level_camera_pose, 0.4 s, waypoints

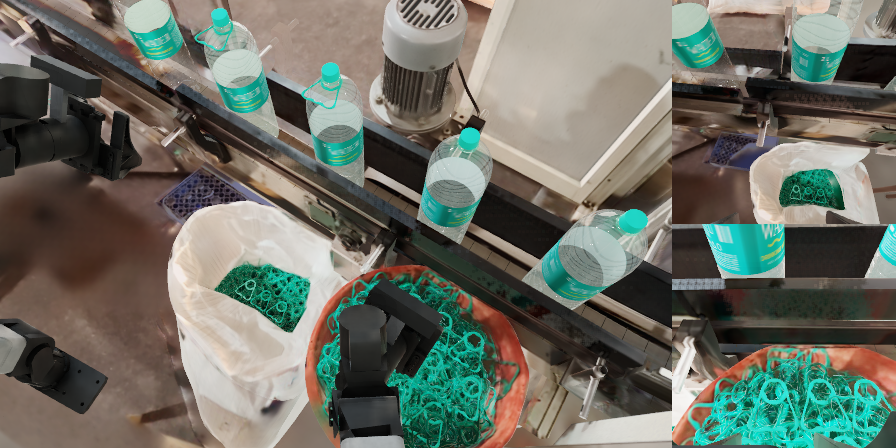R 103 745 191, 48 54 69, 82 -1 -57, 63. L -356 618 443, 32 66 68, 90 2 -44, 73. Camera 847, 0 89 45, 100 0 0
R526686298548554569582499443063 L411654361532566568590502456073

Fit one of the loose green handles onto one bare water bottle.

R529691306548554569583500444063
